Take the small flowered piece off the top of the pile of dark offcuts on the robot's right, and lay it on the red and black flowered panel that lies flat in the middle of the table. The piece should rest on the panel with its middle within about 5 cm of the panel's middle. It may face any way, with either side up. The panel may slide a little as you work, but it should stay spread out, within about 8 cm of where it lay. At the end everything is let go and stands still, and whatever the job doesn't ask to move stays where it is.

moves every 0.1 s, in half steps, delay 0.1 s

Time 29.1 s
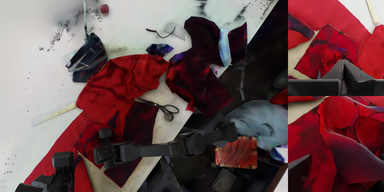C582 R439702214436577497483489598085 L421657205478592532503468595000

R500504500 L496520512502494491500
L499522517502492491500
R502504501 L501524518502490491500
L499524517502490491500
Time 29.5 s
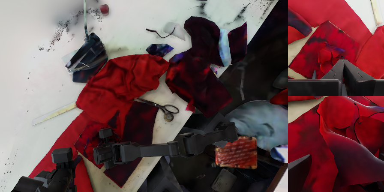C582 R439702213436577497483489598085 L421661207482593532496467594000

L498526516502492491500
L499522514501494493500
L502520517
L502522517
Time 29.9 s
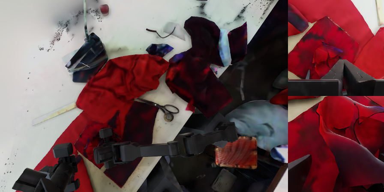C582 R439703214436577497483489598085 L420666210486594531490467594000

L503524518
L503524518
L503522518
L502522517
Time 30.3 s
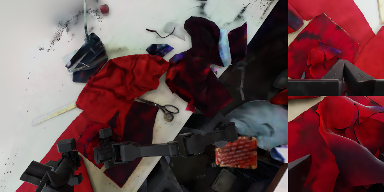C582 R439703214436577497483489598085 L421671214486594531489467594000

L503520515
L503518510
L501518508
L501518506
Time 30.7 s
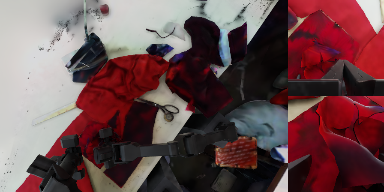C582 R439703214436577497483489598085 L422675217486594531490467594000

L499518504
L501516506
L502514504
L502514501
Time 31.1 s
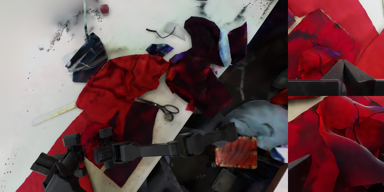C582 R439703214436577497483489598085 L422679218486594531489467594000

L500510503
L500508503
L500508503
L500510503
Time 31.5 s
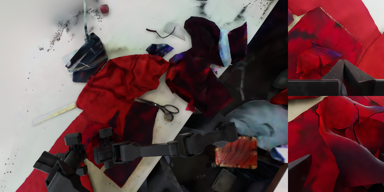C582 R439703214436577497483489598085 L422681218486594531489467594000

L502510504
L502510501
L500508503
L499506502
